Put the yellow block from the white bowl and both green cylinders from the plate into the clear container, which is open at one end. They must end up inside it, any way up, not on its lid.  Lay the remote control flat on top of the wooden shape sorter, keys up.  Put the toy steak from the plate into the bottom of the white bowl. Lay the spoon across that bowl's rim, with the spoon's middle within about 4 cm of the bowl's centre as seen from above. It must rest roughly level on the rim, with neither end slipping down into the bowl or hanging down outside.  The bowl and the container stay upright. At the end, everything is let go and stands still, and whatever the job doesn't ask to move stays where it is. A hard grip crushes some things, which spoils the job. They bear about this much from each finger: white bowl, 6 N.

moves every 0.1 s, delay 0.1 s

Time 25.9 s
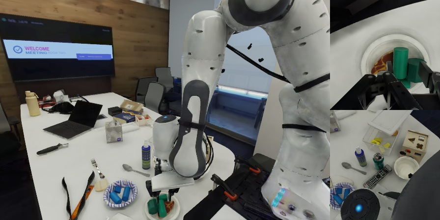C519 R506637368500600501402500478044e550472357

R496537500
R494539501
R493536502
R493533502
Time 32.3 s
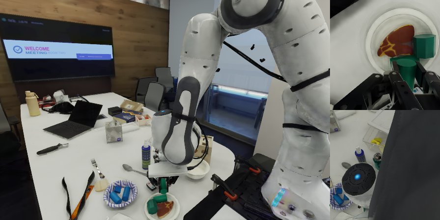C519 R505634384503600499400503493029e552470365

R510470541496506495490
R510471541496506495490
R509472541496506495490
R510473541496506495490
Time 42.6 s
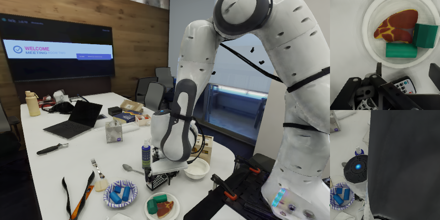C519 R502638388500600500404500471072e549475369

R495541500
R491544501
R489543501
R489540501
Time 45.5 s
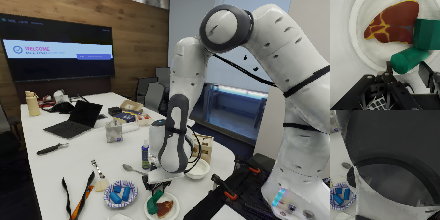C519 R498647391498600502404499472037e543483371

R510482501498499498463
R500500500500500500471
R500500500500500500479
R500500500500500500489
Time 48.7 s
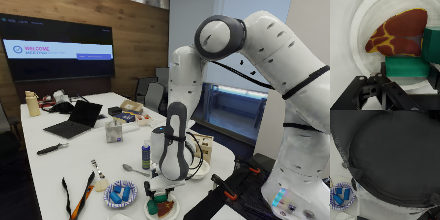C519 R501655387500600500403500474061e540489372

R500500500500499500460
hold
hold
hold
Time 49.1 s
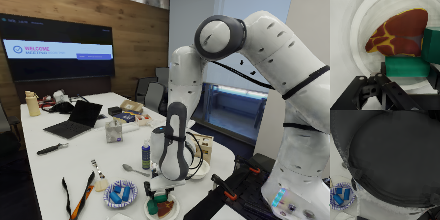C519 R501655387500600500404500473060e540489372

hold
R500493502
R500487503
R499474506
R499462509
R501458508
R507459506
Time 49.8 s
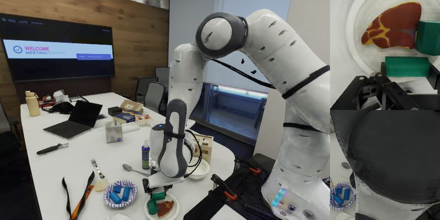C519 R498652389498600500404498473060e541487373

R511469502500500497490
R514478499500500497490
R514485497499500496490
R514489497499500496490
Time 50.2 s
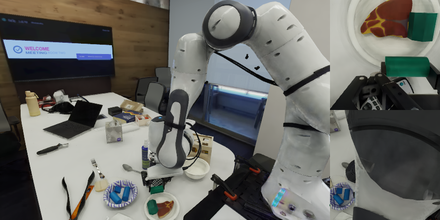C519 R497645391497600500404497473060e545481372

R512490498499500497490
R511490498500500497490
R510490499
R507492499
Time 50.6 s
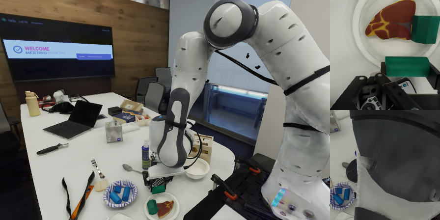C519 R499644391499600500404499473060e546480372

R503495499
R501498499
hold
R499502500
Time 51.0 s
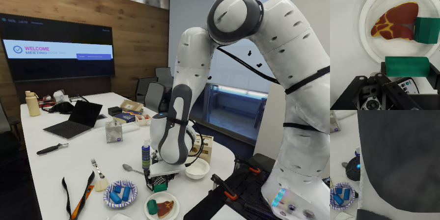C519 R501642390500600500404500473060e547478371

R499503500
R499503501
R499503501
R499503501
R498503500
R498503500
R498503500
R498503500
R498502500
R497502500
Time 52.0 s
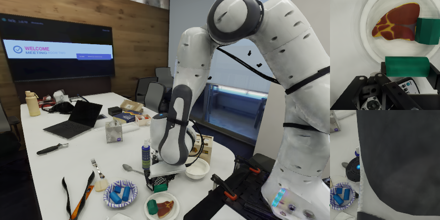C519 R501642390500600500404500473060e547478371

R497501500
R497501501
R497501500
R498500500
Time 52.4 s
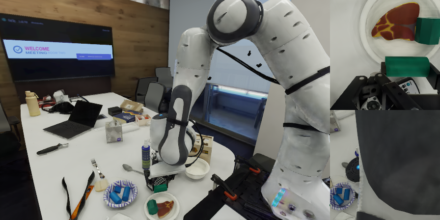C519 R501643390500600500404500473060e547478371

hold
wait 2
R501494507500502500490
R502488515499504499490
R504475532499508498490
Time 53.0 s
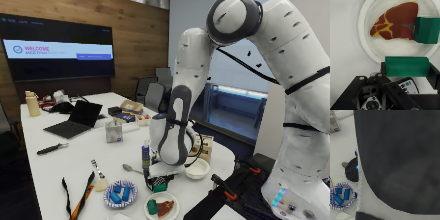C519 R500643391500600500403500474060e547478371

R508463546498512496490
R511455553498514495490
R511451553497515495490
R511455546497514496490
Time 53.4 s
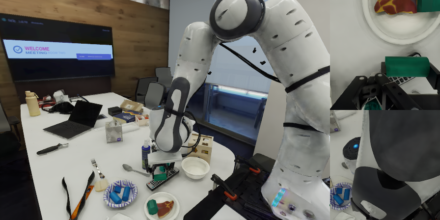C519 R501636404502600501401503484060e551475373

R510460539497512496490
R510466535497512496490
R510469534497511496490
R509472535497511496490
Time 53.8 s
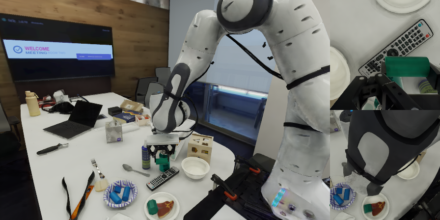C519 R503625418506600500400506497060e557470376

R509472537497511496490
R509473538497511496490
R508474539497511496490
R508476539497511496490
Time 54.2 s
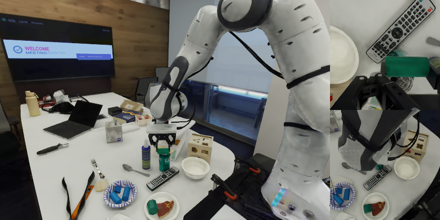C519 R504619431509600499401509508060e559469378

R508478540497511496490
R507482542497511496490
R507486544498511496490
R506490544498511496490
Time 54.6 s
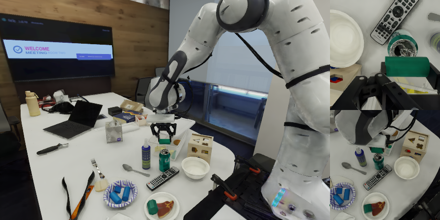C519 R507612446512599498403512520060e560470381

R505496545498510496490
R504500546497510496490
R503503545497509496490
R502509545497507497490
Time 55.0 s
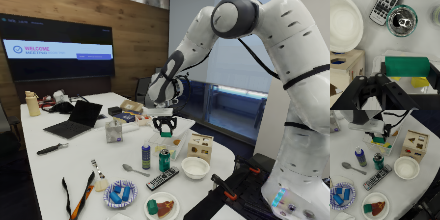C519 R509610460515599497406515530060e559474387

R501514544497505498490
R500522535497503499490
R499528528497502500490
R497537515496501500490
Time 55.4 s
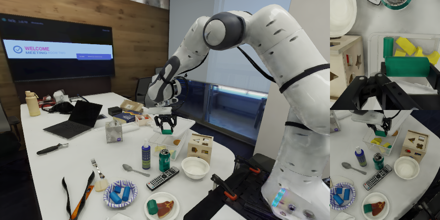C519 R511614472517598498408517534060e556482393

R495544506496500501490
R493545501496500502490
R491548500496500503490
R491549501497500504490
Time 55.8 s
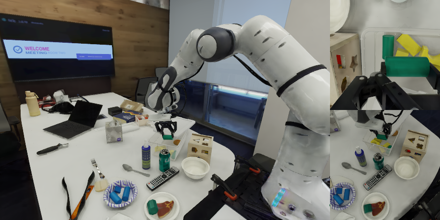C519 R512627473520598497408520534060e553490397

R491549503497500504490
R492545503497500504490
R492541503497500504490
R491534503498501505490
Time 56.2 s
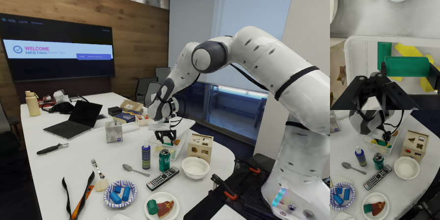C519 R512639473521598496408521534060e550498400

R491527503498501505490
R491517502498501505490
R492509502497501504490
R492503501497501504514
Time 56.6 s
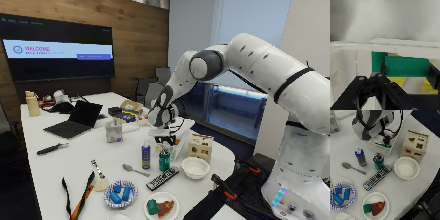C519 R511647474520598497408520533060e549504401

R493501501497501504510
R494500499497501504510
R494501498497501504500
R496501498497500503500
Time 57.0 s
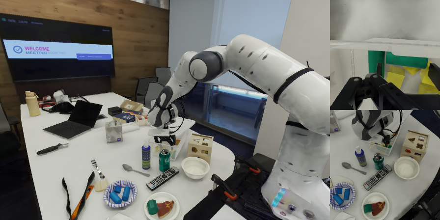C519 R510647474519598496408519534070e549505402

R498501499498499502500
hold
hold
hold
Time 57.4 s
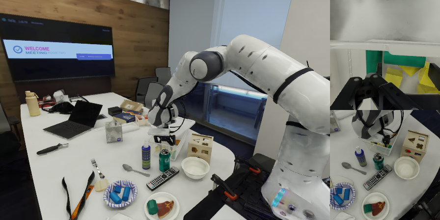C519 R509647474516598495408517534070e550505403

hold
hold
R501490499
R501480499
R501459499
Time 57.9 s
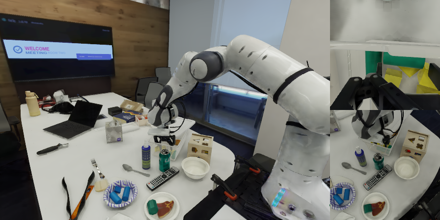C519 R509647474516599495407517534070e550504402

R502439498
R505429495
R508427491
R509435477501502498500
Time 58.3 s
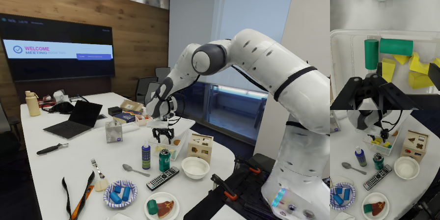C519 R506634476514599494407515534070e551498401

R509443465502504498500
R508456453503507497500
R508464446504509497500
R507472443505511498500
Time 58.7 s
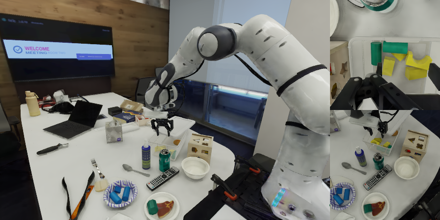C519 R504619470513599494408514537070e554486395

R507477444506511499500
R507480446507511500500
R508484446507511500500
R508487446507511500500
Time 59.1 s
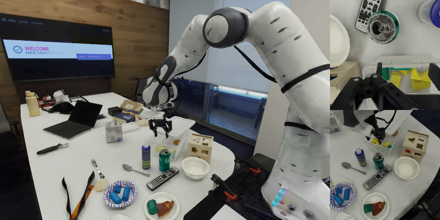C519 R501614455513599496412513545070e555477386

R508490447507511500500
R508495448507511501500
R508499448508511501500
R509502450508511501500
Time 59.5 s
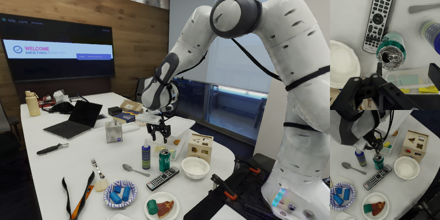C519 R499614440512599498416511553070e555472378

R510508452507511502500
R511513455507511502500
R514519464507511502500
R514522471506510502500
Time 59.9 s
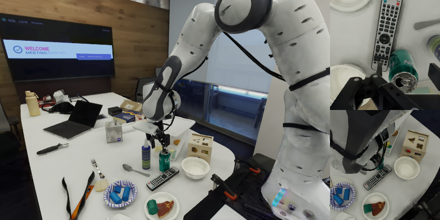C519 R499619427510599502421507561070e554470372

R513521479505509502500
R512521487504508502500
R510520493504507502500
R509517496503507502500
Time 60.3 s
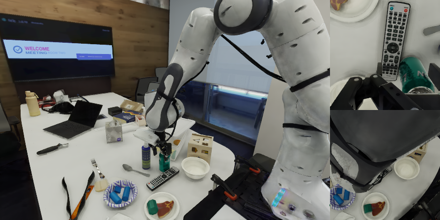C519 R501625421510599504425505566070e552472369

R508514496503506502500
R506512496503505502500
R506510496503505502500
R506509496503505502500
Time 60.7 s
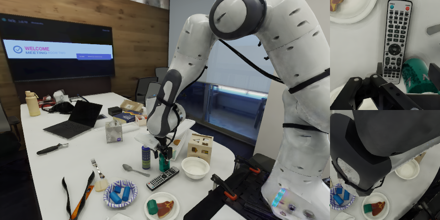C519 R502630421510599505427503569070e550474370

R506509496502505502500
R506507495502504502500
R505505496502504502500
R505502496502503502500
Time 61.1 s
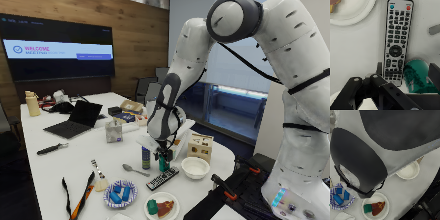C519 R503632421509599506429503570070e548476370

R505500497502503502500
R504499496502503502500
R505499496502503502500
R505499496501503501500
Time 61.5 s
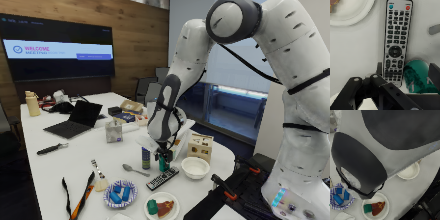C519 R503633421508599507429501571070e548477370

R504498496
R502496497
R500495498
R499495499
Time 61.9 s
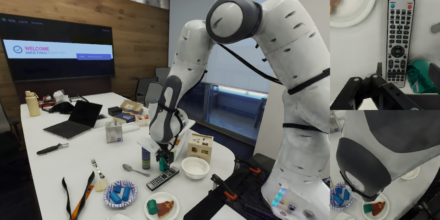C519 R504634420508599507431500572070e548476370

R499496499
R500498499
hold
hold
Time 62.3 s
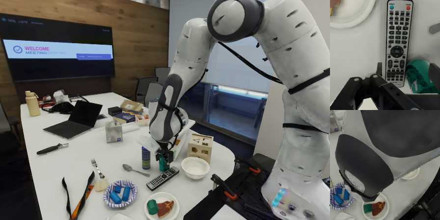C519 R504633420507599507431500572070e549476370

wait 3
R501508502
R502515502
R503530503
R503544505
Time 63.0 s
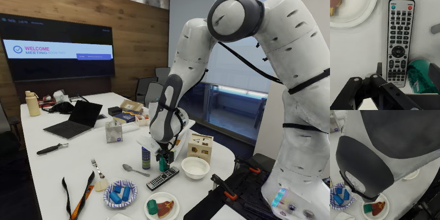C519 R505634419508599507431501572070e547477370

R501548506
R499554509
R496557511
R493545510
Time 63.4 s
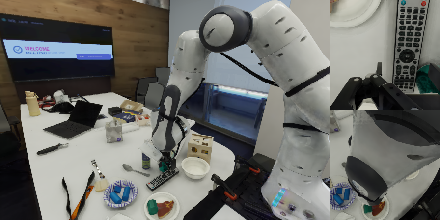C519 R508645419510599507431501573070e543484373

R492538510
R491531509
R491523507
R492517507
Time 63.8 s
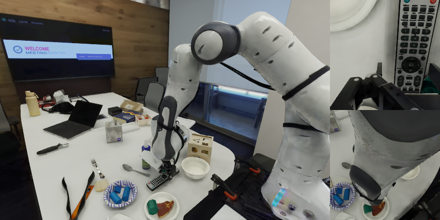C519 R508653420510599507431501573070e540490375

R492513506
R493511506
R493510505
R494510505
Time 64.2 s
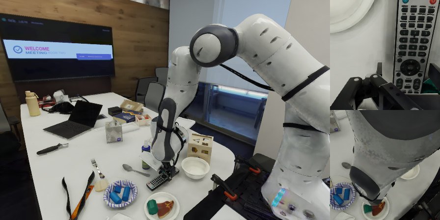C519 R507654421510599508432501573070e540492376

R495509505500499502460
R497507504500499501460
R498504502500499501460
R499501500500499500460
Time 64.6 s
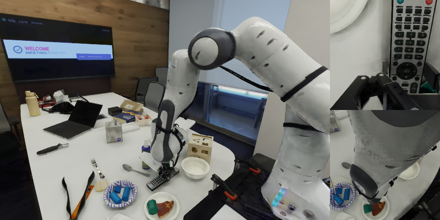C519 R506656422508599507431500573053e539494377

R499499499500499500460
R499499499500500500460
R500499499500500500460
hold
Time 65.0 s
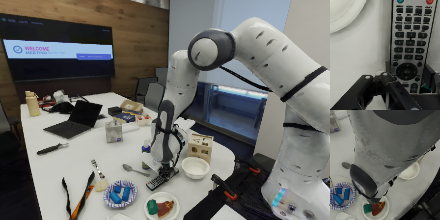C519 R506656422508599507431500572049e539494377

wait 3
R500493498
R501486496
R501474493
R502462490
R505458488
R509458488
